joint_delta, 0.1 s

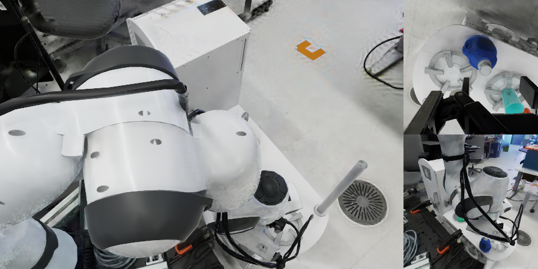R joints -29 46 9 -128 -5 180 -45, 507 -139 183, 14 8 -99, -46 89 1, 66. Camera 225 -308 1113, 27 45 -86, 86 -51 0

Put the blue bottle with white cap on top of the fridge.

R494568501554477512470501
